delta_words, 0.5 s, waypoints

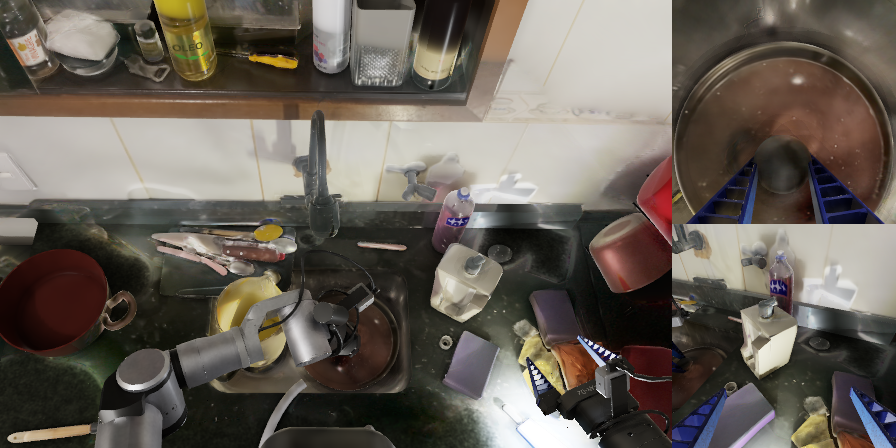R 402 969 303, -36 28 89, 92 0 38, 103. L 52 1201 413, 35 89 30, 65 0 -76, 41. Camera 1160, 2 87 49, 100 -2 0

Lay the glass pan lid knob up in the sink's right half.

L right 1 down 2 near 1 ccw 1 tipleft 1 open 22
